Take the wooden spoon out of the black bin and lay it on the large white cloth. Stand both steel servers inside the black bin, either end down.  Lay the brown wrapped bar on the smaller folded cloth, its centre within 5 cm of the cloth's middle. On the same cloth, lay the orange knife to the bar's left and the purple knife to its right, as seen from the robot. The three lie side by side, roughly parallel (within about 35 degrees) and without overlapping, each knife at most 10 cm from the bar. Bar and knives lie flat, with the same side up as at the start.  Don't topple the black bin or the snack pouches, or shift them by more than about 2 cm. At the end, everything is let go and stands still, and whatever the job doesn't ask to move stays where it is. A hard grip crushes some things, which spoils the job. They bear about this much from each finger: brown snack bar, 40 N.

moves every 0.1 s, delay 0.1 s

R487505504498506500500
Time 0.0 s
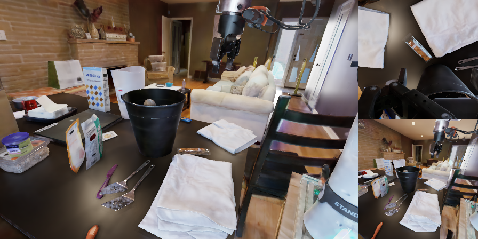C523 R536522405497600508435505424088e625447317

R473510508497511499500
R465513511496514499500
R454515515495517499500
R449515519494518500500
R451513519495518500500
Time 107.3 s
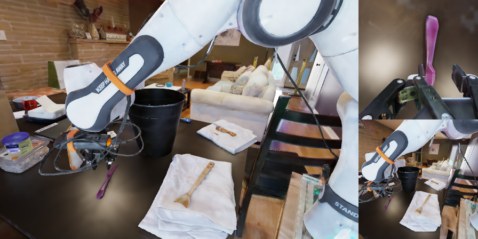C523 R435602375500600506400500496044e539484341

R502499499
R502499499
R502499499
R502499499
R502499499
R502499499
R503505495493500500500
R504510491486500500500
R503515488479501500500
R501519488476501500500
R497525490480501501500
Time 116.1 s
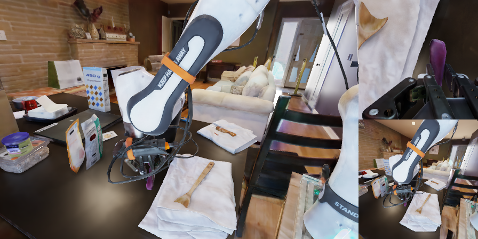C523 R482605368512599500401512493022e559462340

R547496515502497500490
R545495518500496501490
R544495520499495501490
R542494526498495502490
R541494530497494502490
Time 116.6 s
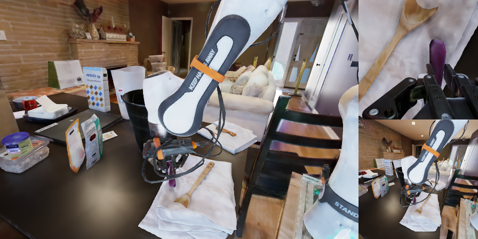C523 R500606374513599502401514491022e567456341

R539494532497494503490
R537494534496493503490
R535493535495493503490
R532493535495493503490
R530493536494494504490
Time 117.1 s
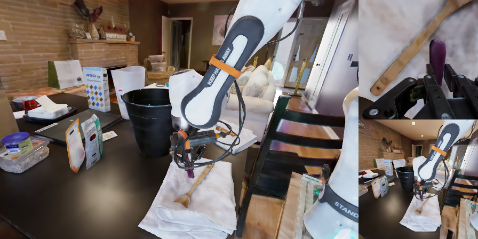C523 R514606384513599499402512485022e574454344

R528494536494494504490
R527494537493493504490
R526494539494493504490
R526494540494493503490
R525494539494493503490
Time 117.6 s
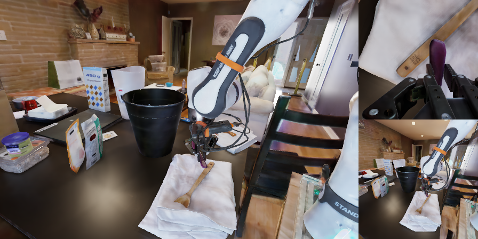C523 R528605399510599494403509476022e579453349

R525494539493492502490
R524494540493492501490
R523493542493492501490
R522494544494492500490
R522496546494491500490
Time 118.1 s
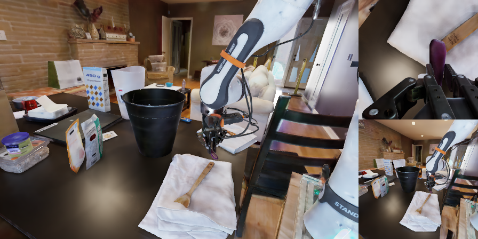C523 R540604411510599490406506468022e582453354

R521498546494491499490
R522500548494491499490
R522501549495491499490
R523502550495491499490
R524502550495491498490
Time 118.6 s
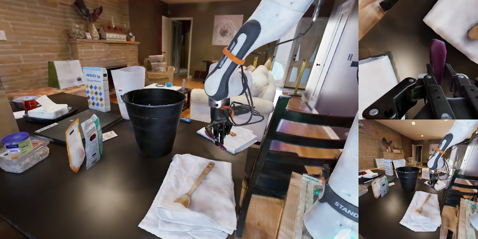C523 R551603425511599487409505459022e583454359

R525502550495491498490
R525502550496491498490
R526502551496491499490
R528502551496492499490
R528502551497492499490
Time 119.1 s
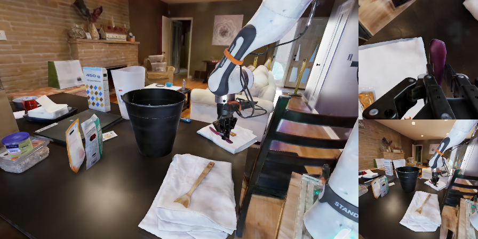C523 R562603438513598486413505451022e583458365

R529502551497492499490
R529502550497492499490
R529502549496493499490
R530503550496493500490
R530505550497493500490
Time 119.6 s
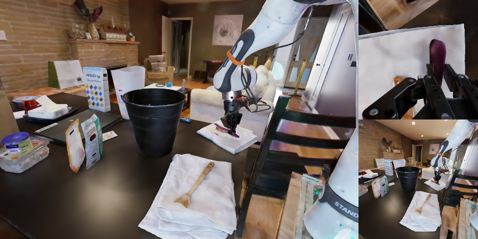C523 R574603452514598485416504445022e584462373

R530506550497493501490
R529510548497494501490
R525513545496495502490
R521514541496495502490
R515514537497496503490
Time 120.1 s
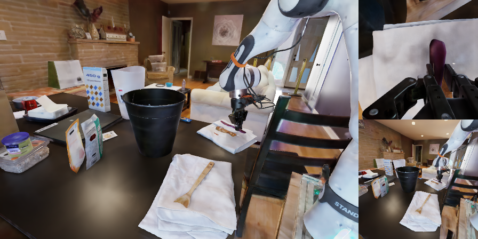C523 R587605465515598485419504441022e586467380

R506511528497497503490
R500513522497497503490
R497514518497498503490
R496514517497498503490
R497514516498498503490
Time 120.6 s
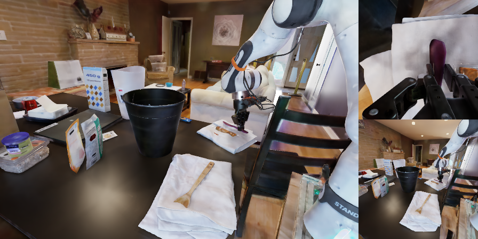C523 R591608471515598485420503440022e586471385

R498513516498498503490
R497511515498498503490
R496511514498498503490
R495512513499498503490
R494512512499499503490
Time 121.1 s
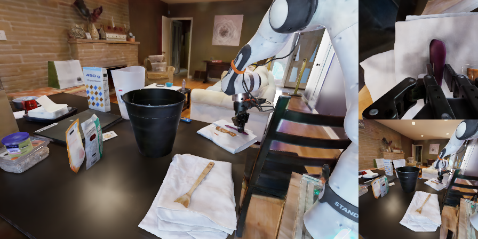C523 R592611472515597484421503439022e586474388

R493510512499499503490
R493508513499499503490
R494506514500499503490
R494505513500499503490
R494505513500499503490
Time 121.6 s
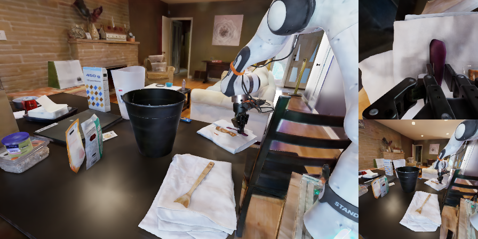C523 R592613471516597483421502439022e586475389

R494505513500499503490
R495504512499499503490
R497503508
R498502504
hold
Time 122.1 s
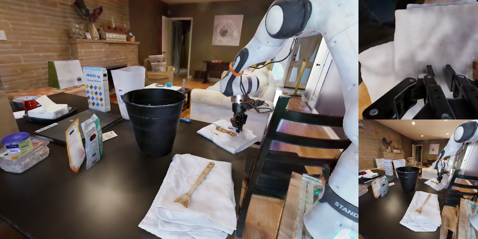C523 R590615475513598484421500439022e586477390

R499498498
R499497498
R500497498
R501498498
R501498498
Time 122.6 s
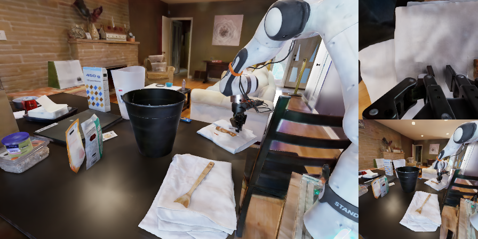C523 R590614475513598483421499438022e586478391

R501498498
R501498498
R501498498
R501498498
R501498498501500500518
R500498498501500500518
R500498498501500500518
R500499498501500500510
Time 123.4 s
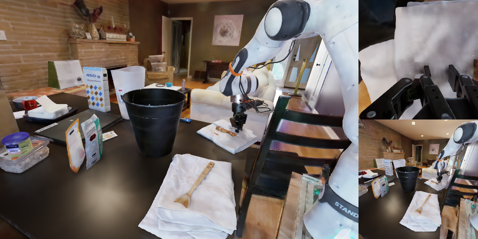C523 R590614475513598483421499438038e586478391

R501499498
R501500498
hold
hold
hold
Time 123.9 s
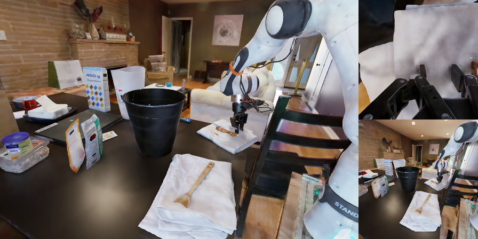C523 R590614474512598483421499439040e586477390

hold
hold
hold
R498482502
R497464503
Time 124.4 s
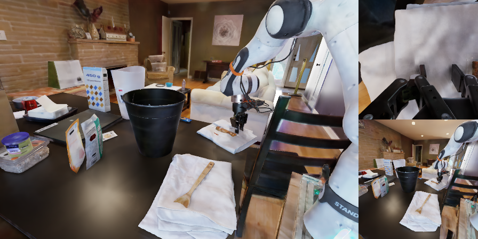C523 R590614475512598484421500439040e586476390

R497447503499499499513
R499436500498500499513
R501432498498500498528
R503433498498500498519
R504435497498500498535
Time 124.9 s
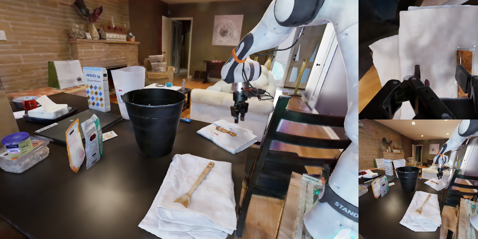C523 R589594476511598485422499438061e588468383

R504436497498501497527
R504455498498501497519
R504473499498501497510
R504489500498502496500
R505498500497502496500
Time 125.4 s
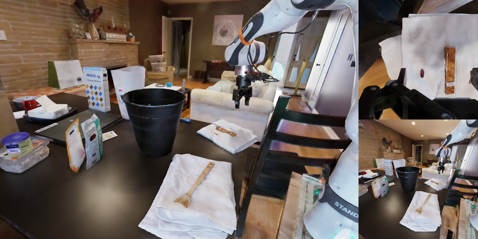C523 R588578475510598485422498437088e591462376

R505500500497502496500
R505500501498502496500
R504500503499501496500
R502500505
R500501505
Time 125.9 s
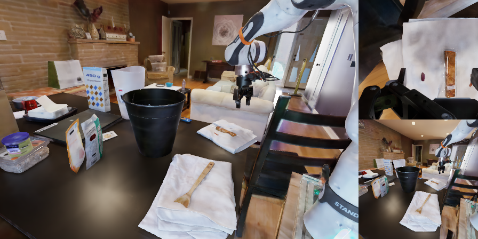C523 R590578475512598484422500438088e591462376

R500501504
R500501503
hold
hold
hold
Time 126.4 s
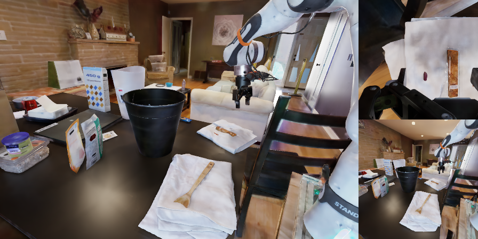C523 R590578476514598483421500438088e591463378

hold
hold
hold
hold
hold
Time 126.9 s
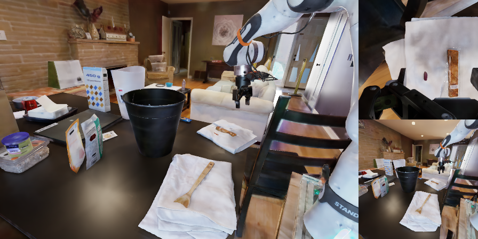C523 R590578476514598483421500438088e591463378

hold
hold
hold
hold
hold
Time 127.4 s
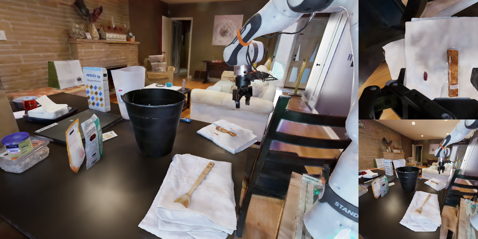C523 R590578476514598483421500438088e591463378

hold
hold
hold
hold
hold
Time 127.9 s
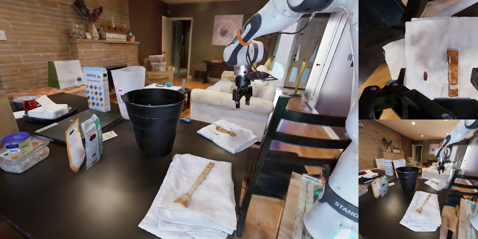C523 R590578476514598483421500438088e591463378

done
